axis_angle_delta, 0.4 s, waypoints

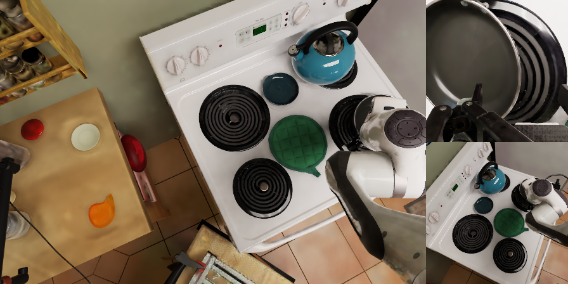R 639 26 74, 37 -19 -91, -81 42 -42, 85. Camera 217 317 791, 22 14 -97, 52 -85 0

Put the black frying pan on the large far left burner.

position: 1.3 -0.6 -3.5; rotation: -0.32 0.10 -0.94 0.5; gripper: 2.4
